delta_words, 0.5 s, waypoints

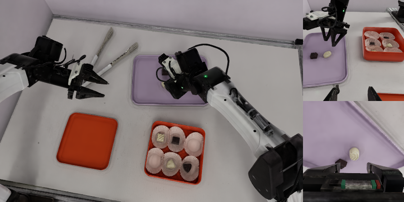R 68 690 339, -32 86 39, -76 2 -65, 49. L -163 589 273, 91 39 -13, -14 0 -99, 35. Camera 758, -1 93 37, 100 1 0

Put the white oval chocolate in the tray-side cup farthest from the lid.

R left 19 down 52 away 20 tipnear 1 cw 1 open 1 L right 0 close 1
